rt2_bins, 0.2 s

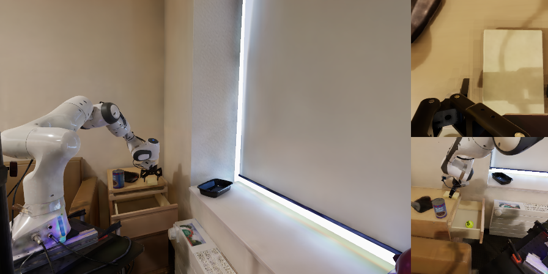R 760 194 14, 28 32 -90, 75 -66 0, 86. Camera -374 -823 518, 88 45 -12, 46 -89 2

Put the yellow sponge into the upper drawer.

0 128 128 128 128 128 128 0
